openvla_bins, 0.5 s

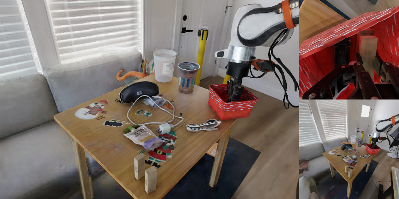R 311 22 747, -6 96 29, -16 28 -95, 24. Camera 445, 1 -85 -52

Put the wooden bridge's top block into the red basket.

128 128 128 128 128 129 113
